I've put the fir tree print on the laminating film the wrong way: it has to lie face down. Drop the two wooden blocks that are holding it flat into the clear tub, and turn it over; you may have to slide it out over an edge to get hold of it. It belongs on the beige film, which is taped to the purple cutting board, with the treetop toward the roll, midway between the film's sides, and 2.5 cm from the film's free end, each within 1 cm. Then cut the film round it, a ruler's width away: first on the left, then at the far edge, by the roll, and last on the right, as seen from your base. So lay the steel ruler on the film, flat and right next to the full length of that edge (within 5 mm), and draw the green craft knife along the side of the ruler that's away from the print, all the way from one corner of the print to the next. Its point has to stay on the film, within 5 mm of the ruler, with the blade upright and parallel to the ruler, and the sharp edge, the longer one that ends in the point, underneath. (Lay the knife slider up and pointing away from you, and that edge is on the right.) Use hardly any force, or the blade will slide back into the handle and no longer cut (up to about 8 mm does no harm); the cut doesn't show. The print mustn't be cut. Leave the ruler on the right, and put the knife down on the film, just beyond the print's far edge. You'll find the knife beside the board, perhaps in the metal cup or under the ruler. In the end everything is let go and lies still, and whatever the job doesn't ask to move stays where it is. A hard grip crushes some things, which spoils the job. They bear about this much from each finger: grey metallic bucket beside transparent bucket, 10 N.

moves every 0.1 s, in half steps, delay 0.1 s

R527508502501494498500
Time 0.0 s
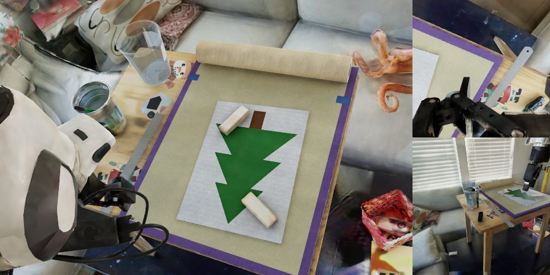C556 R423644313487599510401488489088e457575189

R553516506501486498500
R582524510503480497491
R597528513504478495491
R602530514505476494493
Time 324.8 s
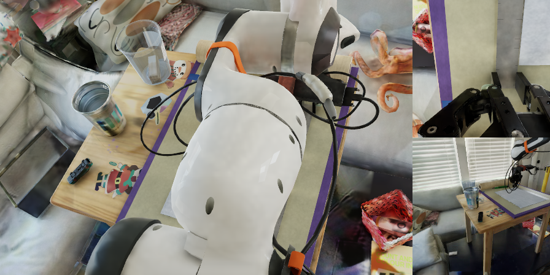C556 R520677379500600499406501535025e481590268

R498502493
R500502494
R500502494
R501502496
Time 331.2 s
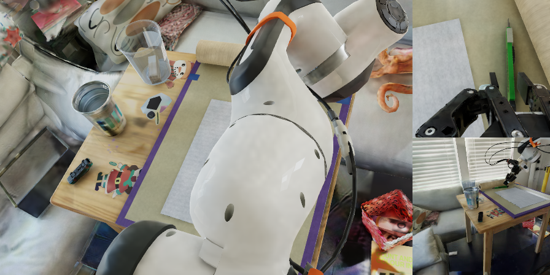C556 R499668393445577534556503583030e484589265

R518500510504508495500
R518500510504508495500
R515500507504506495500
R509500502
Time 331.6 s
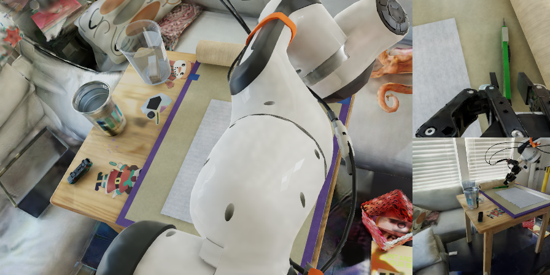C556 R501668394447577536558501582030e484589265

R504498501
R501498498
hold
hold
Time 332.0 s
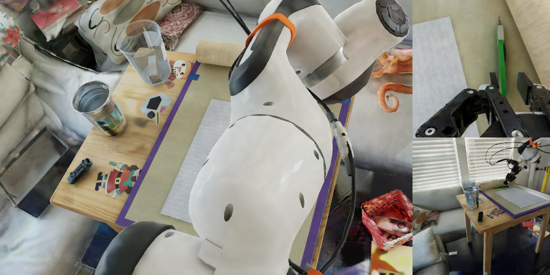C556 R501668394448577537559500581030e484589265

hold
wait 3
R497506503
R495512503
R491520508
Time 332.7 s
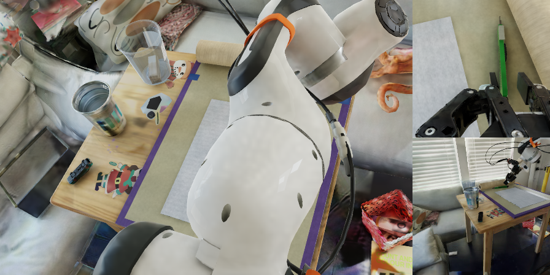C556 R501668394448577537559500581030e483588265

R489524509500502500500
R492520509
R492520509
R494518510
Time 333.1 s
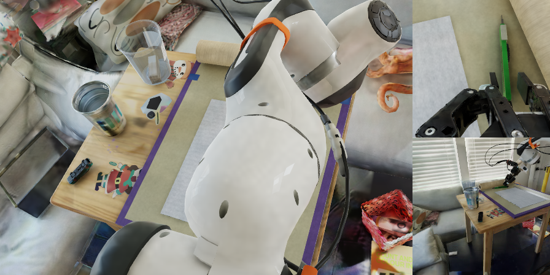C556 R499671395449577537559500580030e483588265

R495516509
R495516512
R495518512
R497518513
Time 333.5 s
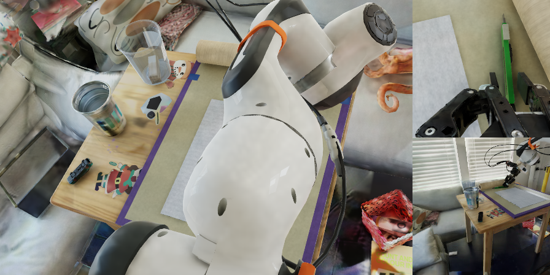C556 R498672395449578538560500580030e483589265

R495520515
R497516513
R498512511
R501508511
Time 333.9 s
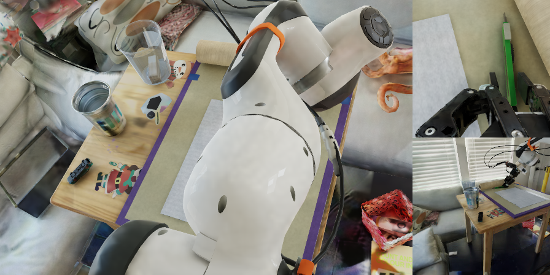C556 R498674395449578537560500580030e483589266

R501506511
R501506511
R501506511
R501504511
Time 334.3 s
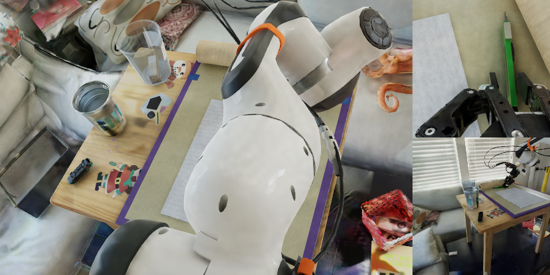C556 R498675395449578537560500580030e483589266

R501500511
R501496508
R500498506
hold
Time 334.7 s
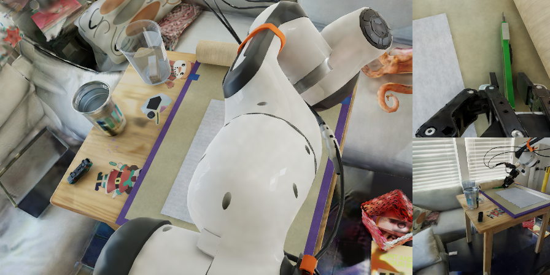C556 R498675397449577538559500580030e483590267

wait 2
R501498496
R501498496
R501498496
R500498494
R498500496
R498500496
R498500496
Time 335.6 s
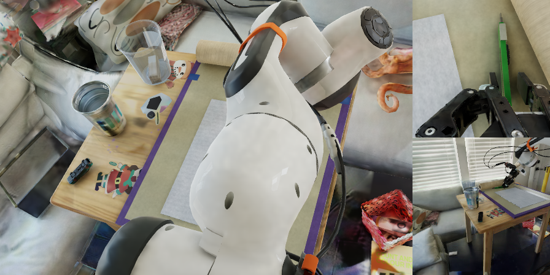C556 R498675397449577538560500580030e483590267

R498500496
R498500496
R498500496
R498500496
R498500496
R498500496497500500470
R498500496497500500470
R500500497498500499473
R501500498498500499482
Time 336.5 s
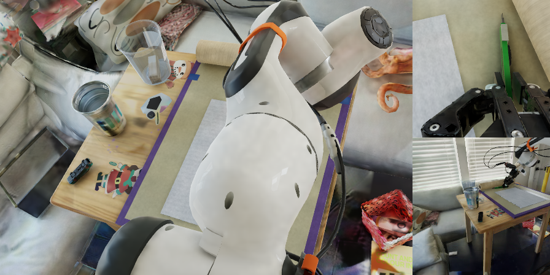C556 R498675397448577538559500581009e483590267

R501500498498500499491
R501500498498500499493
R501500498498500499493
R501500498498500499493
hold
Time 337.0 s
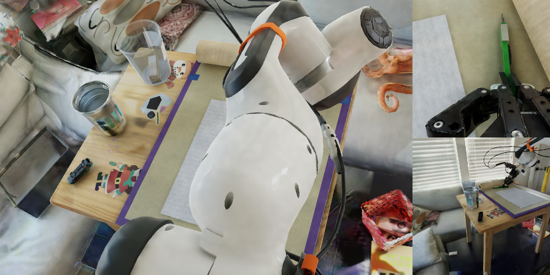C556 R498675397448577538559501580007e483590267

hold
hold
hold
hold
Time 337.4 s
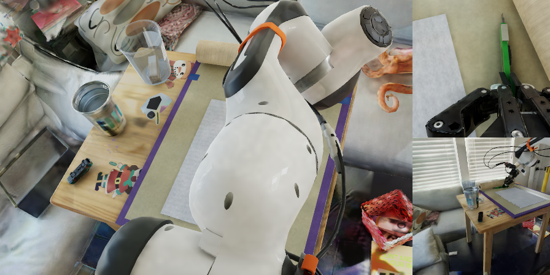C556 R498675396449578537559501581007e483590267

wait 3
R500484500
R500470500
R500456500
R500446500
R502456501
R503472500
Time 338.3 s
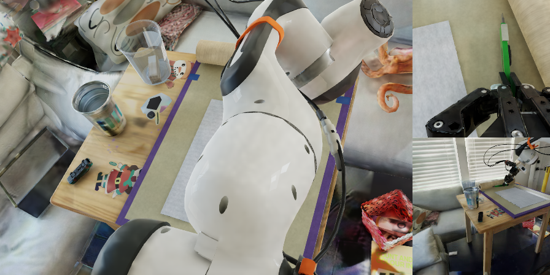C556 R498669396449578537559501581007e483589266

R503486500
R502496501
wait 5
R500496503
hold
hold
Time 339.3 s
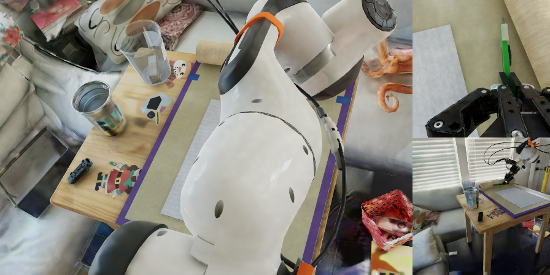C556 R498667396449578537559501581007e482589265

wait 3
R498498499503500500493e497498497
R498494490504494495493e492490491
R500484476508488488493e484478478
R500474457511478478493e475464462
R501464432513468469493e462450443
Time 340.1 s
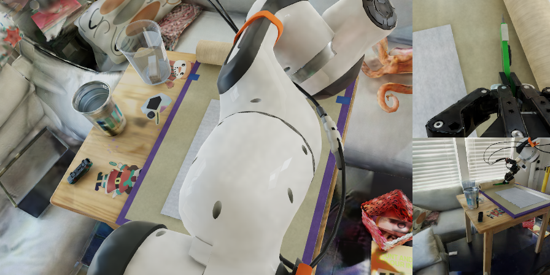C556 R498666396450578537556497583007e481587264

R502458406514460459493e449436424
R503454384516452451493e437428405
R502452364517446446493e427424389
R502452348517440443493e420426372
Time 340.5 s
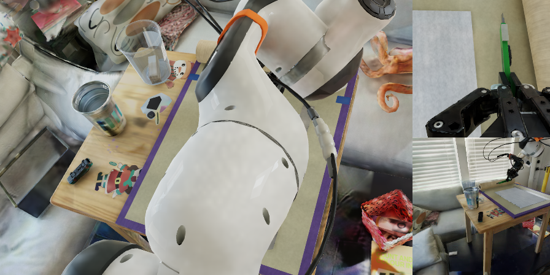C556 R500659387457583535539482590007e477582257

R501456334517436441493e414432359
R501460326517432438493e408440346
R500466317517428438493e403450337
R497472314517424438493e403464328
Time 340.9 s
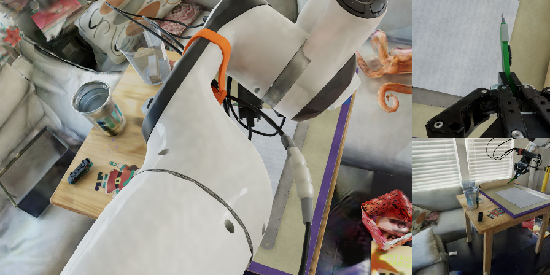C556 R501650364471591530498468595007e465572238

R495482313516424439493e403478325
R494492318514424441493e405494322
R492502323514424444493e410508323
R491512333513424445493e414522327
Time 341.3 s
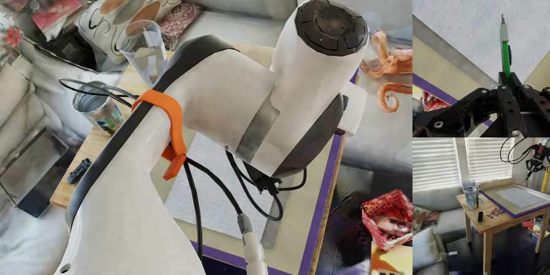C556 R501645339484595527456468584007e454570217

R489520345513426448493e420534335
R487526359512428450493e427544344
R487530375511432454493e435552356
R488534392510438458493e443556371
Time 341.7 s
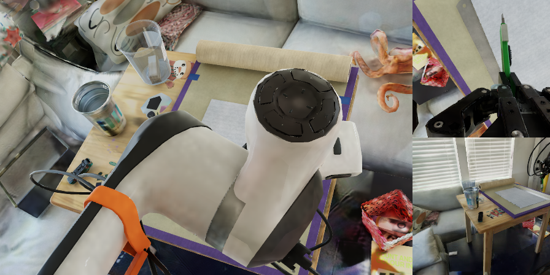C556 R499647318494596527425478562007e445573197

R489534409509444463493e452556387
R492532430508452467493e461552405
R495526448508462470493e468544424
R499520467507472477493e476534445
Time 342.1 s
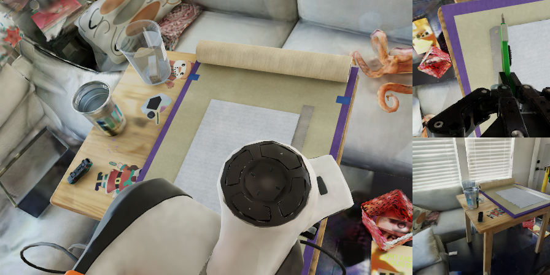C556 R497651306499596528411487543007e439579184

R503512481506480481493e483524464
R507508492506486484493
R511506499505490485493
R511506502503492487493
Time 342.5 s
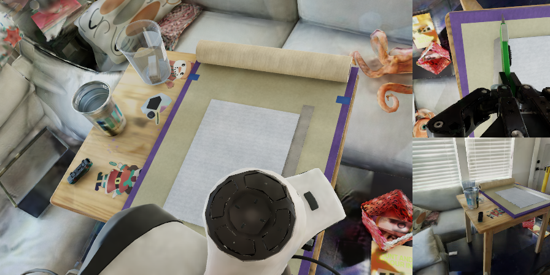C556 R496652303500596529408489538007e438581180

R511506502505492488493
R510504504505492488493
R509504502504494490493
R504502501502496494493
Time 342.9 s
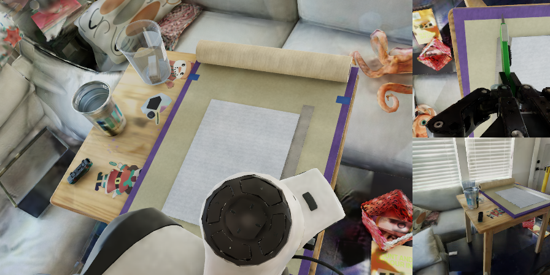C556 R497653304503595530407492536007e437582180

hold
hold
hold
hold
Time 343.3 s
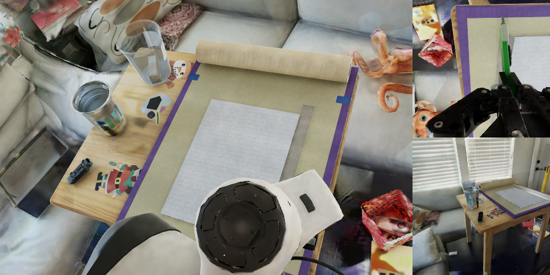C556 R497653304504595531406493534007e437582179

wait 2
R502504504497500500493
R502508510494500500493
R504512514492500501493
R506514518492500501493
R507512522492502501493
R509508523492502501493
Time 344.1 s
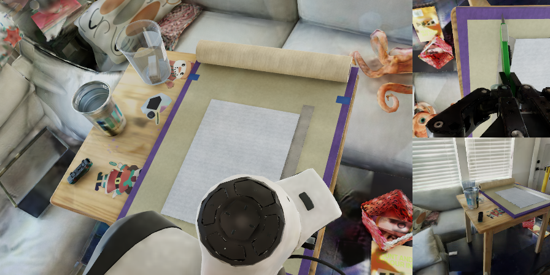C556 R497655304504596529406494534007e438581181

R507502519493502502493
R507498517494502500493
R505496512
R504494511
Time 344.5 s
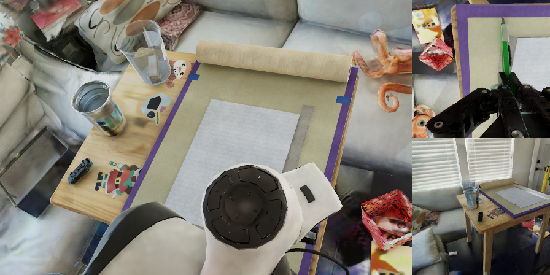C556 R498656305504596527406494534007e439579183

R505498515494504500493
R506500521493504502493
R507504522490504502493
R506506524490502502493
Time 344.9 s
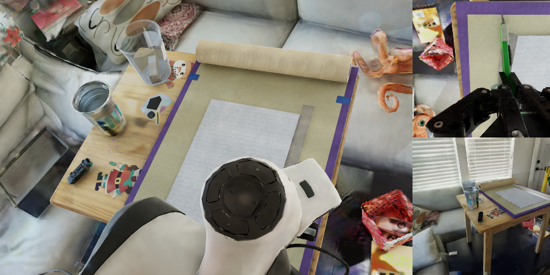C556 R498656307504597526406495534007e440578185

R506506521490502502493
R504504514492504501493
R503500508493504502493
R502498504496504502493
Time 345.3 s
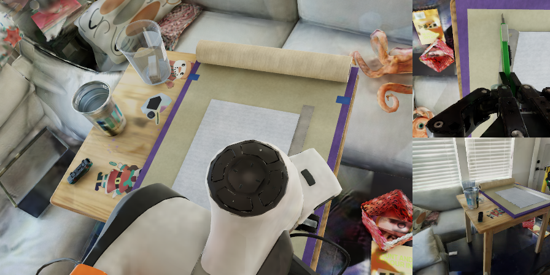C556 R499657309504597524406496533007e441576188

hold
R502500507493504502493
R504504511493502502493
R504506514490502502493
